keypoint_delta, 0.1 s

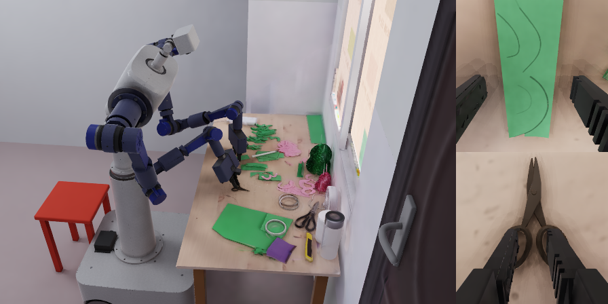R 38 1252 1569, 43 89 -17, -38 0 -93, 18. L 45 1253 1799, 0 100 0, 32 0 -95, 55. Camera 1275, 0 56 83, 100 0 0

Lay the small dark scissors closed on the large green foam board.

R500504500498500495501500504 L500500500
